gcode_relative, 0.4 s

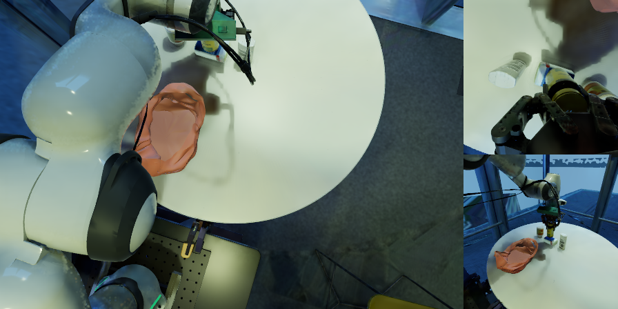R 715 3 131, 2 -1 -100, -28 96 -1, 50. Camera 315 -186 921, 14 4 -99, 30 -95 0

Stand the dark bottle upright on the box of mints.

G91 G1 X6.9 Y5.5 Z-6.2 A0.0 B0.1 C-0.5 S31.9
